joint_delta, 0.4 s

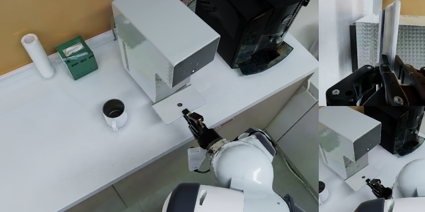R joints -25 15 -21 -146 128 109 -72, 507 -275 115, 98 7 -18, 18 2 98, 11. Camera 155 26 1019, 41 -23 -88, -48 -88 0

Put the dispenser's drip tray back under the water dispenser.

R481592486591446501539489
